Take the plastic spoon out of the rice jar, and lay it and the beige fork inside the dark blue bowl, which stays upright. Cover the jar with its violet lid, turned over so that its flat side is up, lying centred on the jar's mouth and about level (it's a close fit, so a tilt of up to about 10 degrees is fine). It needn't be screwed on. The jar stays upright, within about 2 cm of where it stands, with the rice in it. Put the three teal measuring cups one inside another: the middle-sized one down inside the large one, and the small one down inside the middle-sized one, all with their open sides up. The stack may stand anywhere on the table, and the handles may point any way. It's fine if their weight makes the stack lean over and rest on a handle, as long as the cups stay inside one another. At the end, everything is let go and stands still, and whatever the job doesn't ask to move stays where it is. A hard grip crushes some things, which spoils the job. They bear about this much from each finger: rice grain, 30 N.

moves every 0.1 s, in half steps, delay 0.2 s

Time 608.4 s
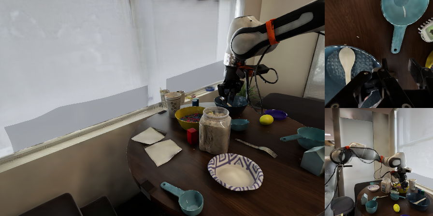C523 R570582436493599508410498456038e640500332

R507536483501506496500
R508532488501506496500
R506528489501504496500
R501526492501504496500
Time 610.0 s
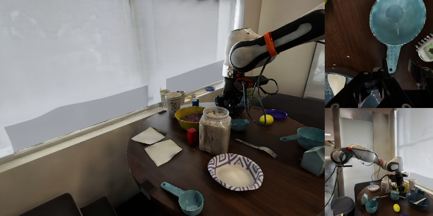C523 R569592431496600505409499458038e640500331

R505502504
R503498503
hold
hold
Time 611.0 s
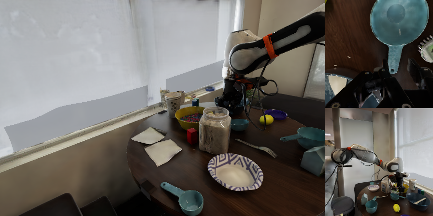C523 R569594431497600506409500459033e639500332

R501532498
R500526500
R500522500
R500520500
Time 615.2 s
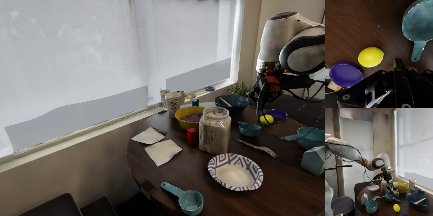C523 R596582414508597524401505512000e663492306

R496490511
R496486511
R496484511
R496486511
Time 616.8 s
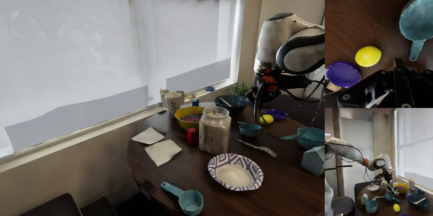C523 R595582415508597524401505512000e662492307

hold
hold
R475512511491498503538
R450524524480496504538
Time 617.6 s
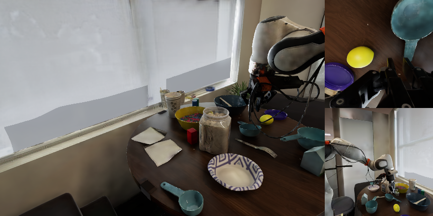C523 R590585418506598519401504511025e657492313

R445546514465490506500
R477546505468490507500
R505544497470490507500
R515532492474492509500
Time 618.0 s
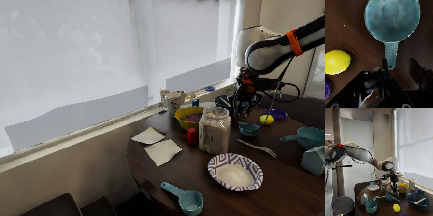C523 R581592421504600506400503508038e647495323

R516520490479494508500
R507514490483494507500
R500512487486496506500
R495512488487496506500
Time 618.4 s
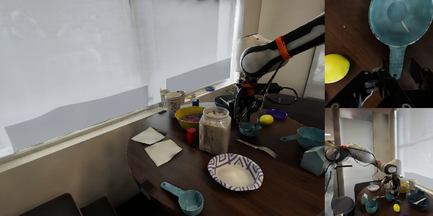C523 R583599422503600497400503506037e644497327

R494514487487496506500
R495514490487496506500
R495514490489496507500
R496510492489496507500
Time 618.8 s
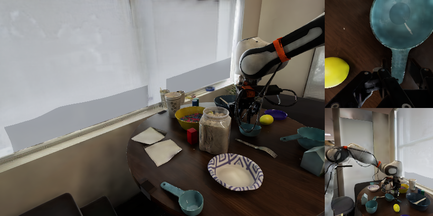C523 R583602421502600494400503505037e643498328

R496504492491496508500
R495498494491498508500
R495496494493498508500
R495494494493498508500
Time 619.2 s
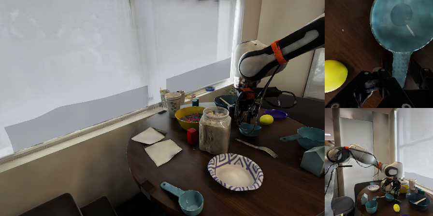C523 R583604421503600493400503504037e643498329

R494494494494498506500
R495494494494498505500
R497496495
R497496495
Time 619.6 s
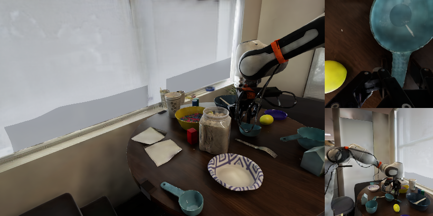C523 R583604420500600491400501504037e643498329

R497498495
hold
hold
hold
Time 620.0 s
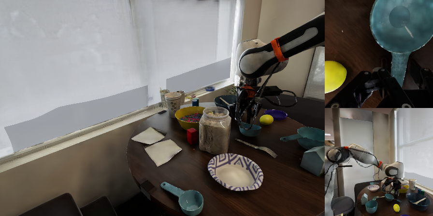C523 R583603420500599490400500503037e643498329

hold
hold
R501502503500500500462
R501502503500500500462
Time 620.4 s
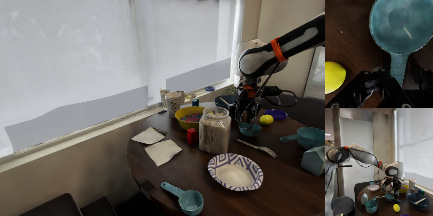C523 R583603420500599489400500503037e643498329

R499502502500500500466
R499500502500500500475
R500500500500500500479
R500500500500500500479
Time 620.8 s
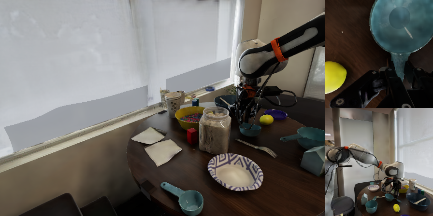C523 R583603420500599489400500503021e643498329

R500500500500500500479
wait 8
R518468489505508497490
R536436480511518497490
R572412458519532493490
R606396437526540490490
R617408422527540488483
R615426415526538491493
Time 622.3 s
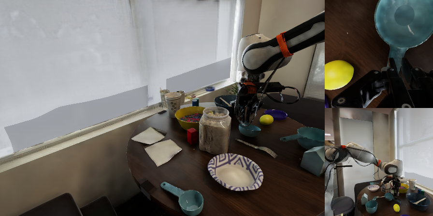C523 R584598420500600492400501509017e645497327

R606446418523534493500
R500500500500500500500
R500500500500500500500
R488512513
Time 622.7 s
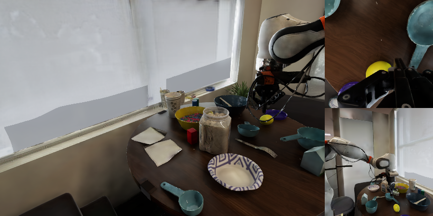C523 R599584412504600503404503529000e660492312

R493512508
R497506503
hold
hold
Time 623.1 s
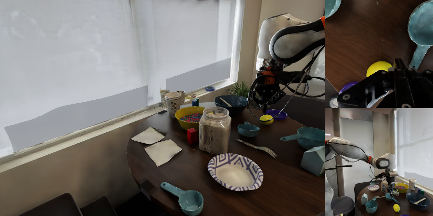C523 R599585412505600503404504528000e660492312

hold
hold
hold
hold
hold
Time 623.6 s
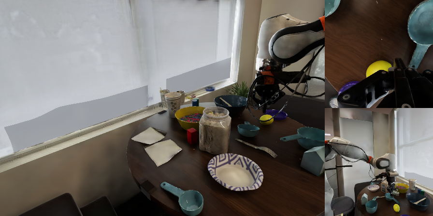C523 R599585413505600503404504529000e659492312

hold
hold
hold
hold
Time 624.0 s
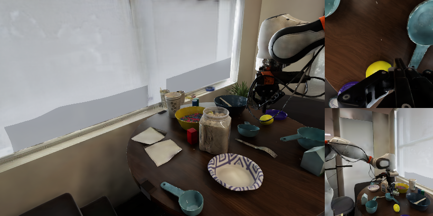C523 R599585413505600503404504528000e659492312

R476506516492506506538
R454512534482510511538
R446514546480512510535
R436526562479510508526
R428536567477510507517
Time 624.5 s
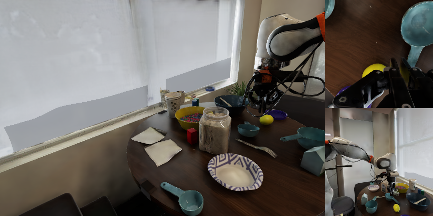C523 R595585413500600498405501532016e657493315

R423540570477510507508
R454550544481508507500
R485554520486504504500
R511552497489504503500
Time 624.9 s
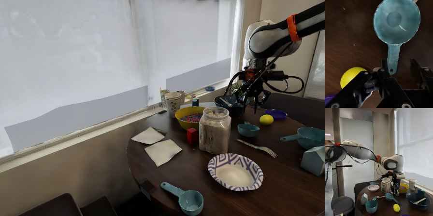C523 R586588420494599488407499538038e648496325

R521540488491502503500
R521530486494502505500
R516530488
R511530491
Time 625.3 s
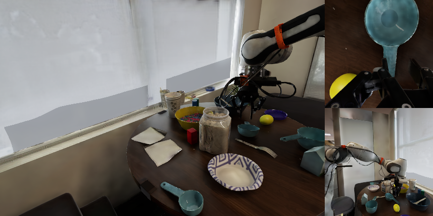C523 R585595420493598482408500539037e644498329

R506528494
R505528497
R503528499
R503530499
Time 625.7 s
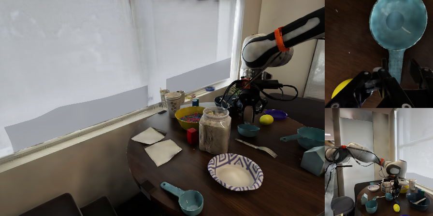C523 R586598418493598480408501539037e645498330

R500526500
R500520500
R499516502
R499514504
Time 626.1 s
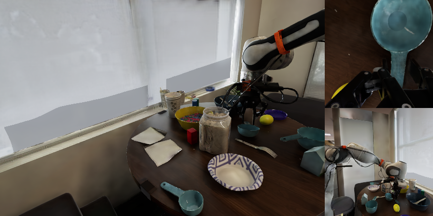C523 R586601418492598480408501540037e645498330

R499512504
R499512504
R499510502
R500508500
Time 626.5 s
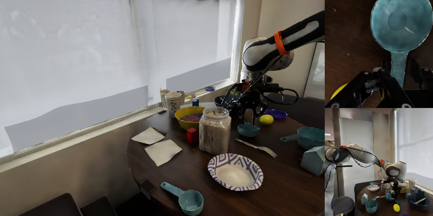C523 R586601418492598480408501540037e645498330

hold
hold
hold
R502496501
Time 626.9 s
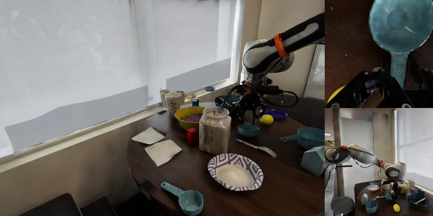C523 R586603418491598481408500540037e645498330

R500496500
R501496498
R501496498
R501496498
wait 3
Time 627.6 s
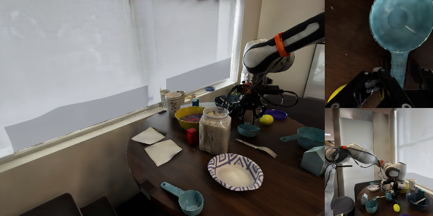C523 R586603418491598481408499540037e645498330

hold
hold
R501500498499500497462
R501500498499500497462
R501500498499500497466
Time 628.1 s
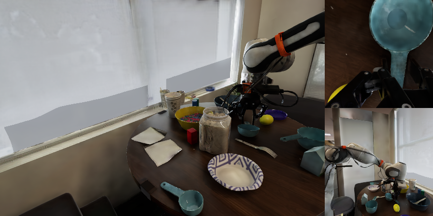C523 R586602418491598481408499540036e645498329

R501500498499500497475
R503500499499500497479
R503500499499500497479
R503500499499500497479
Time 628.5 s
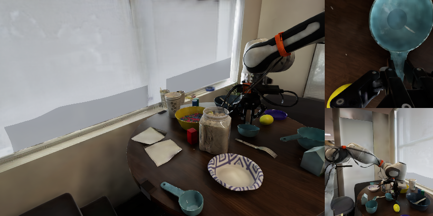C523 R586602418491598481408499540021e645498329

hold
hold
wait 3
R501500504
R501500504
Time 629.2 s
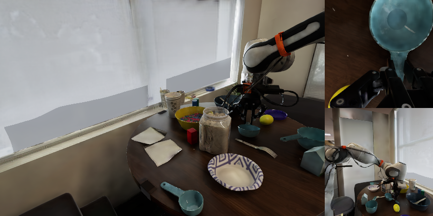C523 R586602417491598480408500539021e645498329

R501500504
R498500506
R499500504
R497500503
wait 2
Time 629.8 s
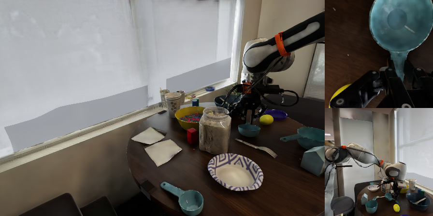C523 R586602418492598481408500540021e645498329

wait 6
R502482501502502501490
R502462501
R520426490508508496490
R537398476515514492490
R565386454520518490490
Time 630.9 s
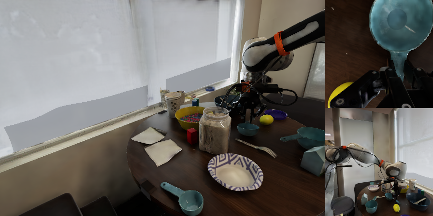C523 R586601418492598481408500540021e645498330

R589386432523520488490
R597412420521518492490
R598438416519516493490
R592460416516512495490
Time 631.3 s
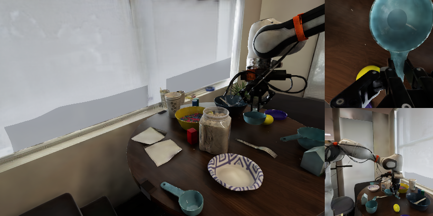C523 R594585417500600491413504548021e653494320

R564482432511508497490
R561490433511508497490
R567492435512508495490
R580490433514510494490
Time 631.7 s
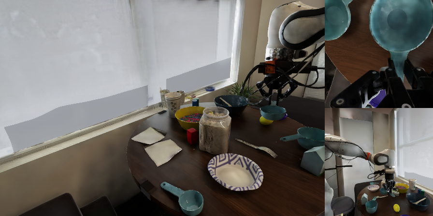C523 R606577409504600499416504555021e665492307

R562492444511508497490
R566494439513508498490
R570498438514508496490
R573502437514508494490
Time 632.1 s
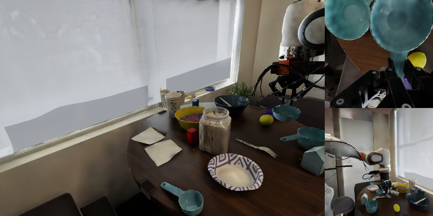C523 R615575403508600504420504559021e672492298

R562504442514506496490
R554510448511506497490
R546516454511506497490
R540520460511504499490
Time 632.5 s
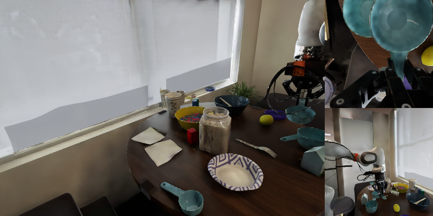C523 R625574397512599509423503564021e678495289

R532520466509502499490
R524518472509502499490
R520516477508502501490
R517516480508500501490
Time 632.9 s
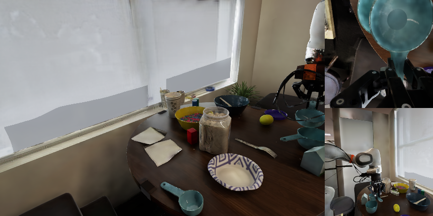C523 R630575393515598512425503566021e682497282

R516516482508500501490
R518516483510500501490
R511514485510500501490
R506512489508498502490
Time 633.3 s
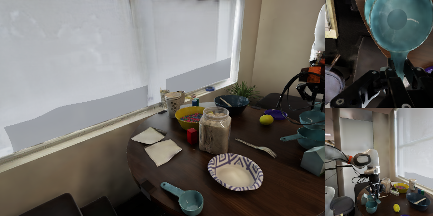C523 R633576391517598513427504568021e683498280

R502510492507498504490
R499510496505498504490
R499510496505496504490
R499510496505496504490
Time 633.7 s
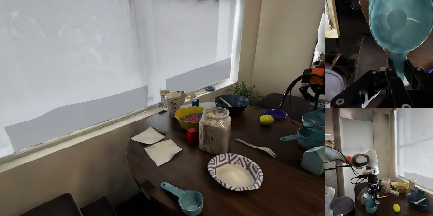C523 R634577390517598514427503569021e684499278

R499510496505496504490
R500506494
R499502496
hold
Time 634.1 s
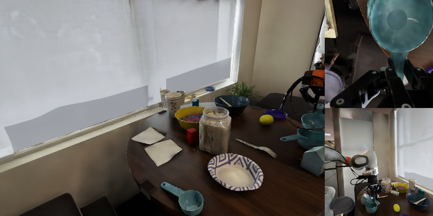C523 R634578390516597516427501568021e684499276

hold
hold
hold
hold
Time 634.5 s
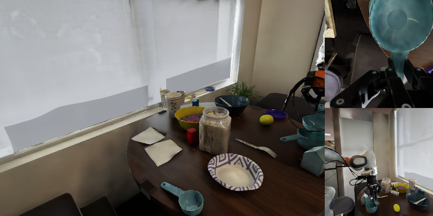C523 R634578389515597517426500568021e685500274

hold
R499522502
R499540504
R499554504
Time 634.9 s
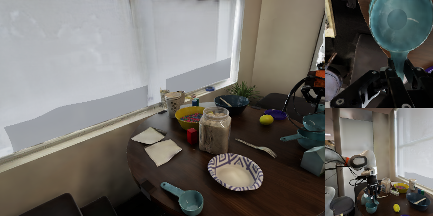C523 R634578389515597517426500567021e685500274

R501554503
R501548503
R503538505
R503528505
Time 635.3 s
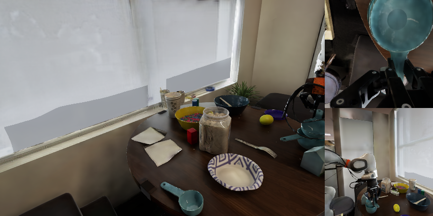C523 R634583389515597517426500567021e684500275

R503524505
R503522505
R505522506
R505524506
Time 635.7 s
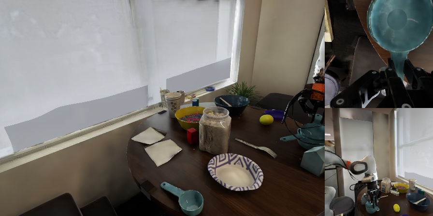C523 R634588389514598517425500567021e683499275

R505520506
R505516506
R504510508
R504506508
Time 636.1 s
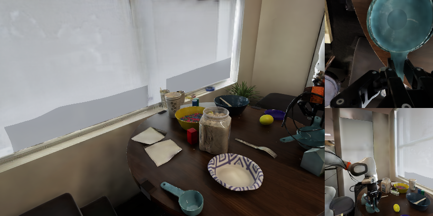C523 R634590389514598516425500566021e683499276

R506506508
R506506506
R505504506
R501504504
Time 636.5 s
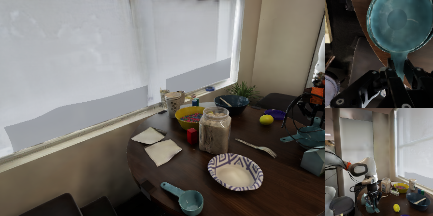C523 R634591389514598516425500566021e682499276

hold
R496500501
R494498498
R494498498
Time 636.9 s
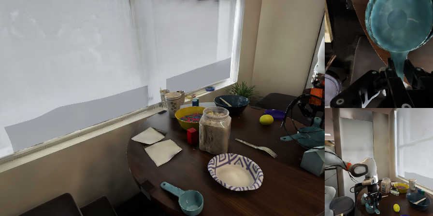C523 R635592390515597517426500567021e682498277

R496498499
hold
hold
hold
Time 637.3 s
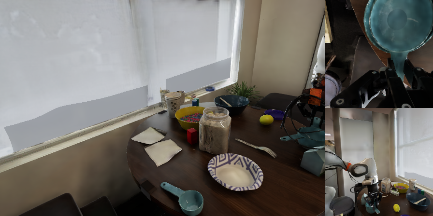C523 R634592390515597517426500567021e682498277

hold
R500498500498500499517
R500498500498500499517
R500498500498500499517
R501498498498500499510
